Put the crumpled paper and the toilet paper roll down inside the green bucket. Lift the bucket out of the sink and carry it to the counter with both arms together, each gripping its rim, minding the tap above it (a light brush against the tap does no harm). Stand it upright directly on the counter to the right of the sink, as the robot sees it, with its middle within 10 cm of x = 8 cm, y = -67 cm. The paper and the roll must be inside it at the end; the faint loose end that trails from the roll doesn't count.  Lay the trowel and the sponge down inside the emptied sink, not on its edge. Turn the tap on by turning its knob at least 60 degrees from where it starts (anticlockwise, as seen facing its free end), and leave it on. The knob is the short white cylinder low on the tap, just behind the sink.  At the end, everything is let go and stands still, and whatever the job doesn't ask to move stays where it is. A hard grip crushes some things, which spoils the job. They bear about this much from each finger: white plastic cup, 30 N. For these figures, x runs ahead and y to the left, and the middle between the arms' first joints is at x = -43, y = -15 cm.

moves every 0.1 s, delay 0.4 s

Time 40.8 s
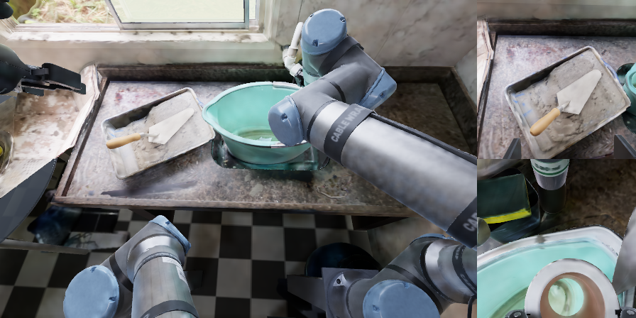C565 R558644368529591530572500431063 L411589330504588547600497499088

R478606495501516499500
R484590493501513499500
R489565494501510499500
R494540496500506499500
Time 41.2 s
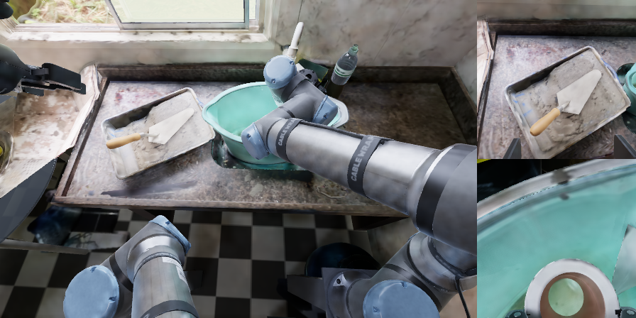C565 R548674371533591525561500421063 L411589330504588547600497499088

R497522498500503500500
R498511499
R499505500
R499503500
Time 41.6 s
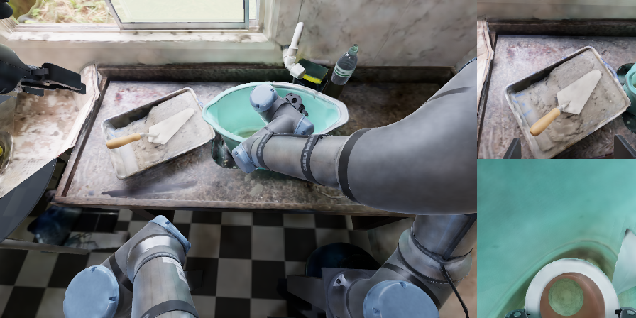C565 R543695370536591521551500414063 L411589330504588547600497499088

hold
hold
hold
hold
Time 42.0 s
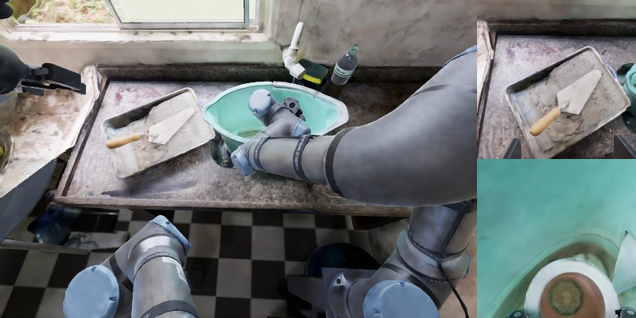C565 R543699370537591521550500413063 L411589330504588547600497499088

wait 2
R500499500500500500513
R500499500500500500513
R500499500500500500513
R500499500500500500513
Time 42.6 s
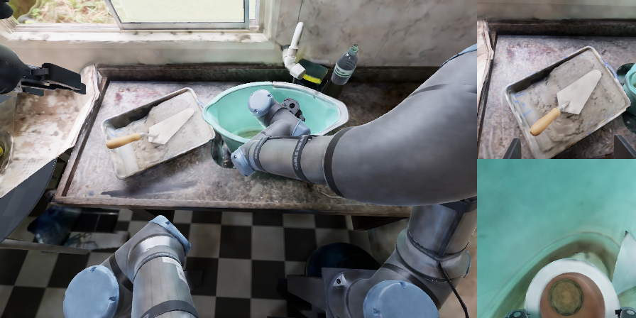C565 R543700370537591521550500413063 L411589330504588547600497499088

hold
hold
hold
hold
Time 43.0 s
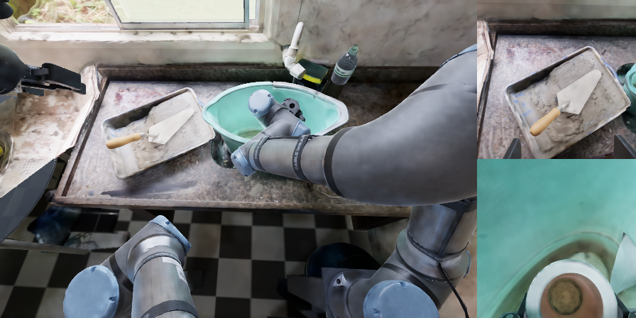C565 R543700370537591521550500413074 L411589330504588547600497499088

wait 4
R500494500
R500488500
R500482500
R500478501
R500476501
R500476501
R500475500
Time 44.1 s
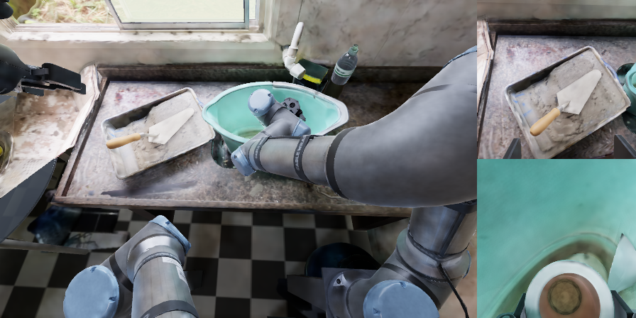C565 R543698369537591521550500413076 L411589330504588547600497499088

R500479500
R500485500
R499490500
R499495501
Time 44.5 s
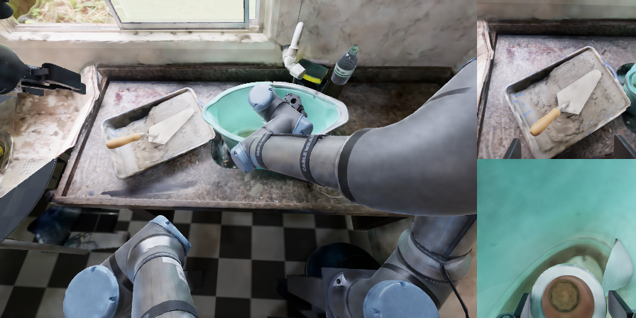C565 R543693370537591521550500413076 L411589330504588547600497499088

R499497501
hold
hold
hold
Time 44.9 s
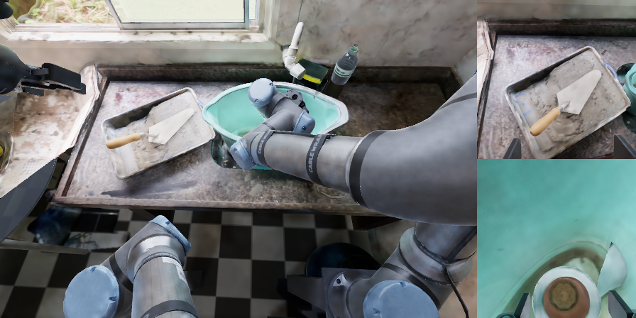C565 R543689369537591521550500413076 L411589330504588547600497499088

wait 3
R501499500
R503494500499497500500
R506486501498494501500
R510477501496489502500
R515468501495484503500
R519460501494480504500
R523453500494476504500
R526447499494473504500
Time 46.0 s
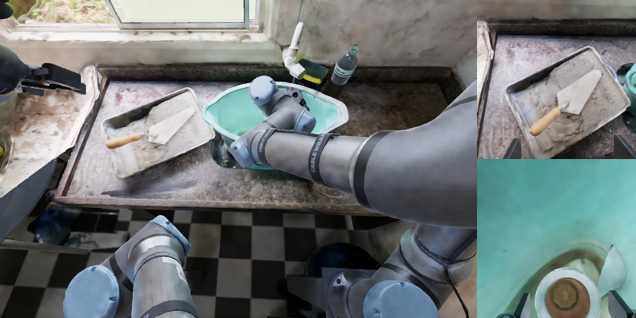C565 R543687370536591521551499414076 L411589330504588547600497499088

R528442498494470504500
R530439496495469504500
R531438494497468504500
R532438492498467504500
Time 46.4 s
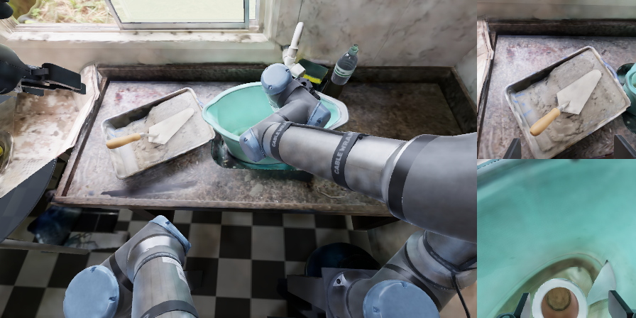C565 R547678371530593522564498423076 L411589330504588547600497499088

R531440490499468503500
R530444489500469502500
R527449488501472501500
R524456489502475501500
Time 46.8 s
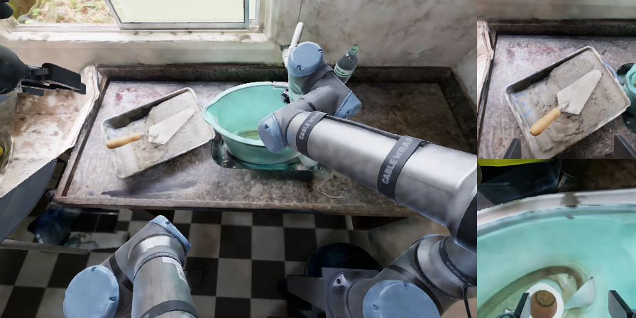C565 R553665370522595524579497439076 L411589330504588547600497499088

R520465490502480501500
R515475492502485500500
R510484494501491500500
R506492496500495500500
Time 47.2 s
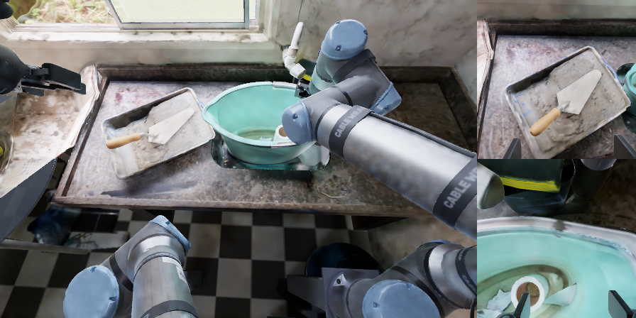C565 R561649368512595528594499465076 L411589330504588547600497499088

R503497497
R502499498
R501500499
hold
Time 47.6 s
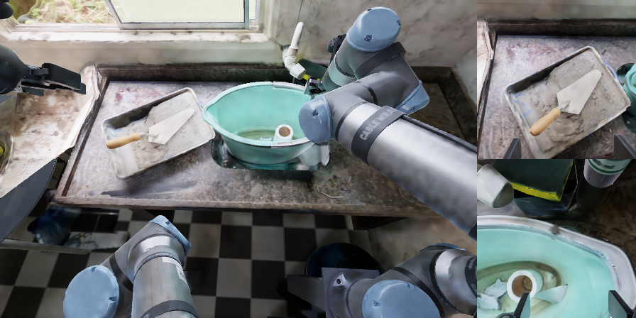C565 R565642366507595531598500478076 L411589330504588547600497499088

hold
hold
hold
R500500501500499500500
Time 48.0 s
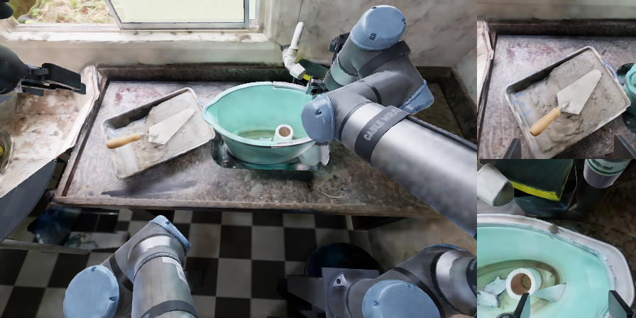C565 R565641366506595531598500479076 L411589330504588547600497499088

R500501503499497499500
R500501505497493498500
R500502508495488497500
R500503511492483496500
R500504514490479496500
R501504517489475495500
R502505519487471496500
R503505521486468496500
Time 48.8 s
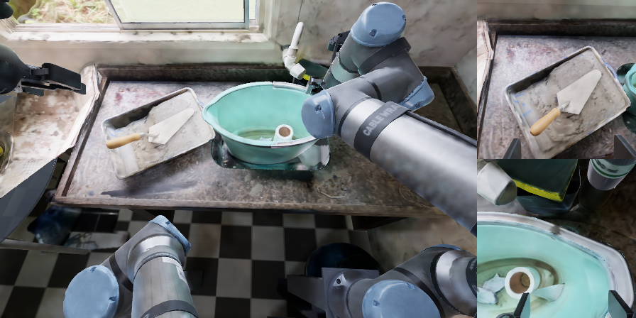C565 R565641367506595529599498485076 L411589330504588547600497499088

R505506522485465498500
R506506523485463499500
R507507523485462501500
R508507523485462502500
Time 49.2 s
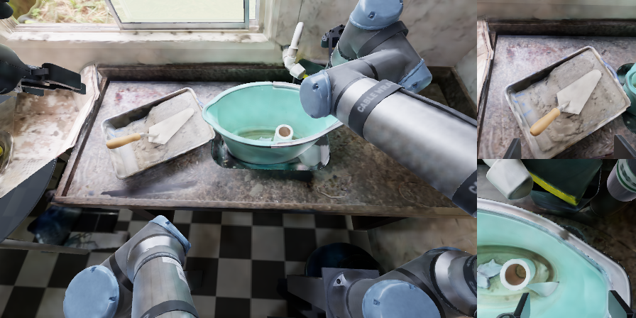C565 R565642371505597522600494505076 L411589330504588547600497499088

R509507522486462504500
R509507521487463505500
R510507520488465506500
R510507519489467507500
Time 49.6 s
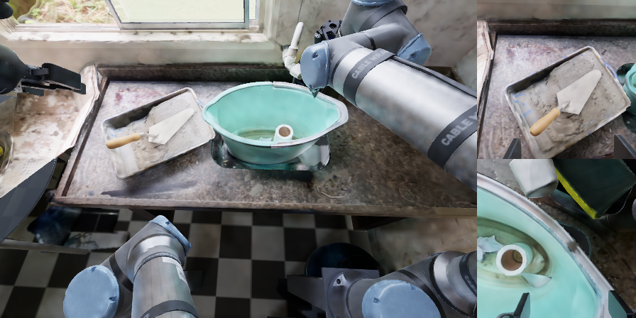C565 R567643376501599510594495535076 L411589330504588547600497499088

R510507517490470507500
R509506515492473508500
R508506512493477507500
R507505509495482506500
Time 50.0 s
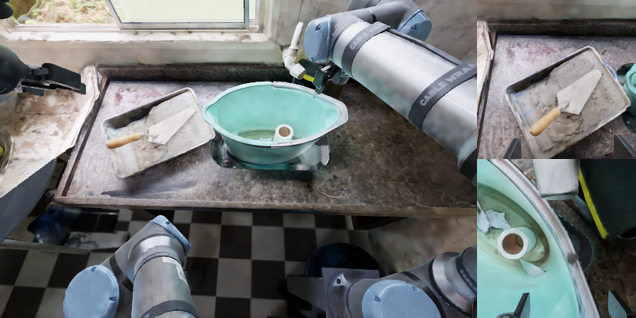C565 R569644381496600499578504562076 L411589330504588547600497499088

R505504507496487505500
R503503504498492503500
R502502502499495502500
R501502501
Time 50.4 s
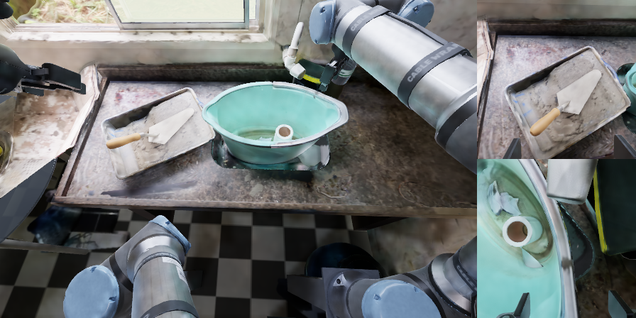C565 R571646385491599490561513578076 L411589330504588547600497499088

hold
hold
hold
hold
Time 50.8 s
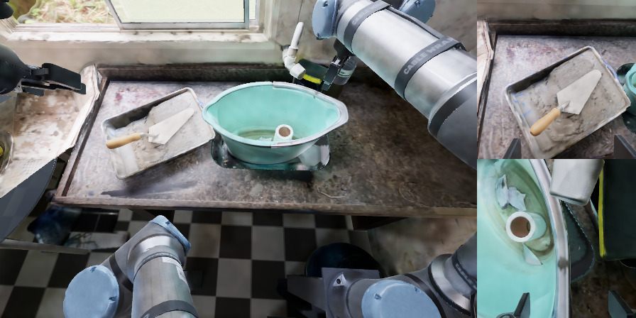C565 R572646386489599487554517582076 L411589330504588547600497499088

hold
hold
hold
L501501501
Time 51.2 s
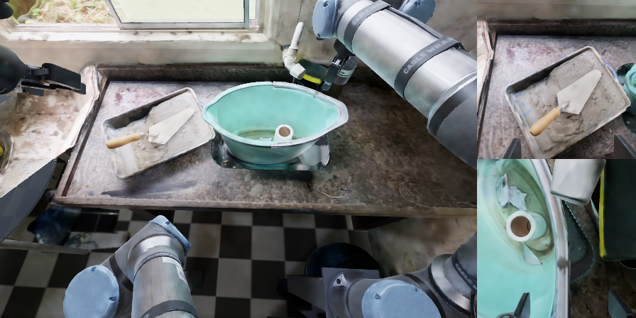C565 R572646386489599487553517583076 L411589330504588547600497499088

L503504505499498497500
L508508510498497494500
L513515516497494490500
L520521523495492486500
L528528529493490483500
L536535534490488480500
L545542537487486478500
L553548538485484477500
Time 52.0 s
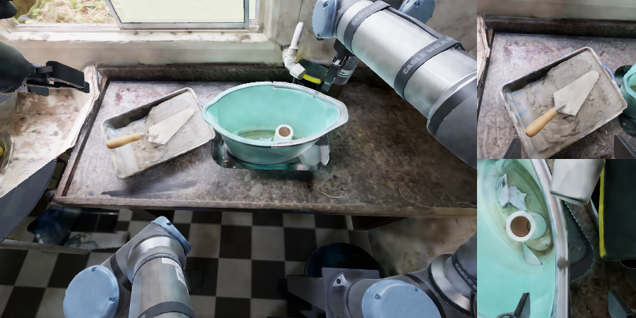C565 R572647386489599487553517583076 L413591332506589546600493501088

L561553537482482477500
L569558535480481478500
L576562531477481479500
L582565526475480480500
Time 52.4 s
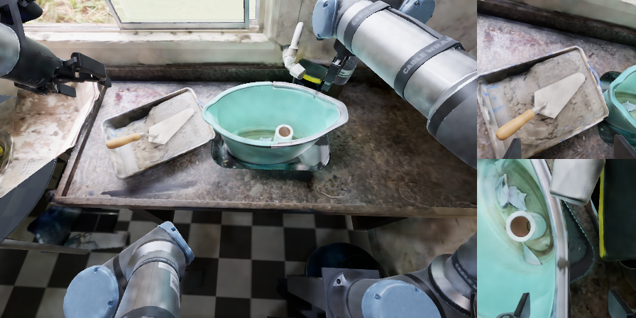C565 R572647386489599487553517583076 L420599340516590541597477512088

L585568520474480482500
L587568514473480485500
L586567507473481487500
L583565501474482490500
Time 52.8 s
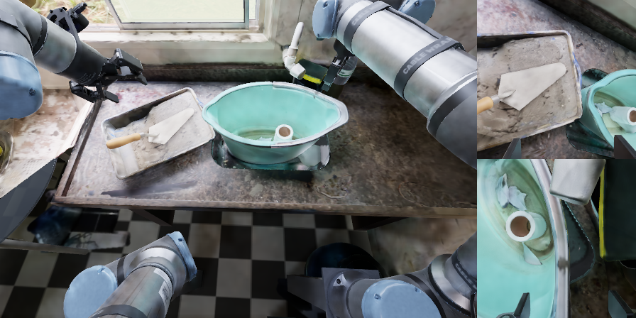C565 R572647386489599487553517583076 L436612349528591530588463531088

L578561496475484493500
L571555492477486495500
L561548490480488497500
L550539490484490498500
